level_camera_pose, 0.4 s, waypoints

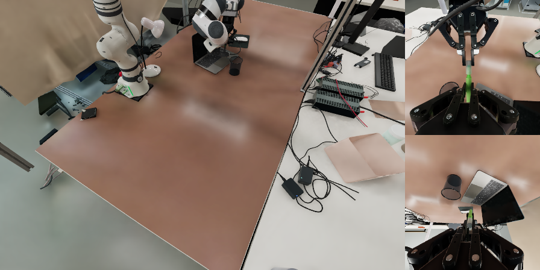R 119 628 1116, 18 61 77, -97 0 23, 16. L 133 667 1172, -15 78 -60, -97 0 25, 14. Camera 878, -1 83 56, 100 2 0
R530657529518561577403500523016 L533667543485578440403500525014

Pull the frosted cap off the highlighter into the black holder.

R529651523518561577403500523000 L535673548485581443403500525000
